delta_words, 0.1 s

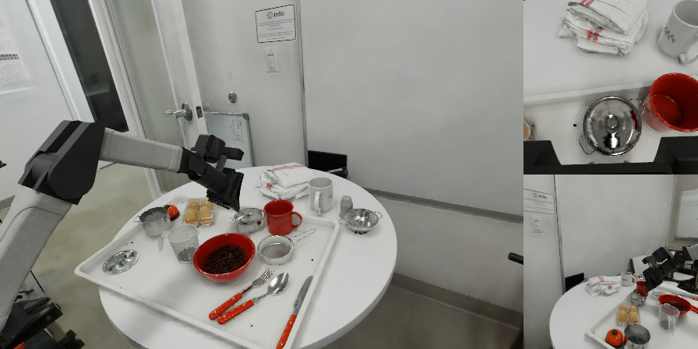R -142 449 730, 36 73 58, 85 1 -53, 32. Camera 560, -5 43 90, 99 12 0

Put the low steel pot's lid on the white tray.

R right 8 down 3 away 8 tipaway 1 tipright 1 close 1
